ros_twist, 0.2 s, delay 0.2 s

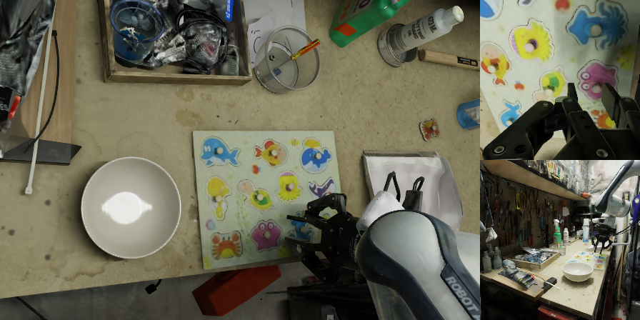R 429 -254 63, 21 20 -96, -98 9 -19, 33. Camera 444 203 715, 13 -48 -87, -6 -88 48

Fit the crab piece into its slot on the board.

twist: {linear: {x: 0.106, y: -0.230, z: 0.003}, angular: {x: -0.54, y: -0.04, z: 0.16}}
gripper: {position: 0.044}
